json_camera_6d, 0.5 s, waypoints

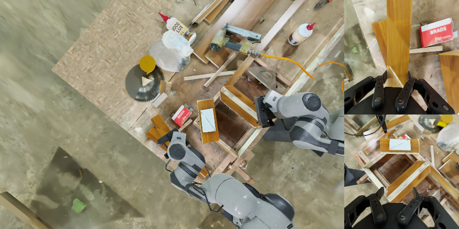R 411 -6 1250, -27 10 96, -13 -99 7, 88. L 23 188 1414, 0 7 100, 83 -56 4, 60. Camera 1494, 0 -7 -100
{"right": {"position": [0.411, -0.006, 1.250], "rotation": [-0.954, 0.102, -0.280, -0.126, -0.990, 0.069], "gripper": 0.088}, "left": {"position": [0.023, 0.188, 1.414], "rotation": [-0.558, -0.828, 0.065, 0.830, -0.556, 0.038], "gripper": 0.060}}

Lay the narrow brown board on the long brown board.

{"right": {"position": [0.411, -0.006, 1.250], "rotation": [-0.954, 0.103, -0.280, -0.126, -0.990, 0.068], "gripper": 0.088}, "left": {"position": [0.055, 0.238, 1.439], "rotation": [-0.795, -0.605, 0.042, 0.607, -0.793, 0.057], "gripper": 0.021}}
